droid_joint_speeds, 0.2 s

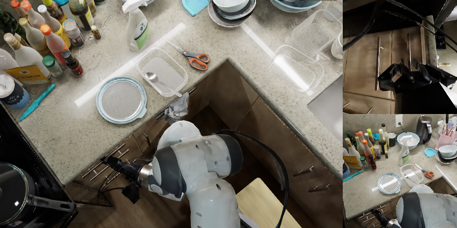R joints -32 57 16 -131 132 108 -96, 540 58 -91, 85 48 -22, 25 1 97, 39. Camera 221 -22 1258, 22 -17 -96, -62 -78 0

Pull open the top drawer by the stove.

[0.00, -0.01, 0.00, -0.01, 0.01, 0.00, -0.01, 0.60]
